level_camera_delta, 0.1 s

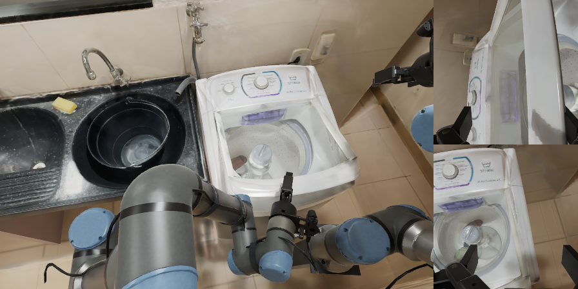R 462 490 456, 0 87 49, 100 1 -1, 88. L 238 782 284, 33 38 86, 7 90 -43, 88. Camera 925, -1 87 48, 100 1 0

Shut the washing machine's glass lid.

R500500500500500500501 L501515497502500500500
